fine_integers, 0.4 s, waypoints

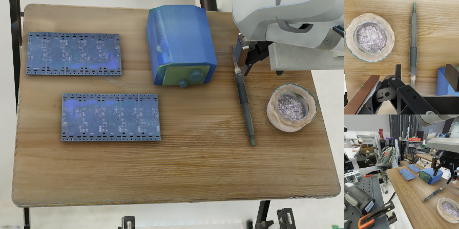R 627 -106 130, -2 0 -100, -8 100 1, 65. Camera 151 217 859, 45 -17 -87, -6 -98 17
62720,-10617,12977,1221,-31186,-90,6518

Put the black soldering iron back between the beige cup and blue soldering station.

63058,-10676,12970,1231,-31217,-40,6537
